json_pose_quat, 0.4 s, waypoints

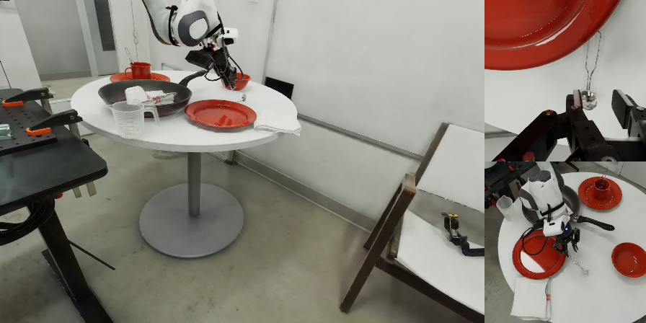R 770 -104 82, 48 -7 -87, 16 99 1, 36. Camera 29 -756 340, 69 50 -53, 64 -76 11
{"arm": {"position": [0.770, -0.104, 0.082], "rotation": [0.251, 0.079, 0.965, -0.016], "gripper": 0.036}}

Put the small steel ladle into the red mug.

{"arm": {"position": [0.786, -0.102, 0.012], "rotation": [0.255, 0.063, 0.965, -0.020]}}
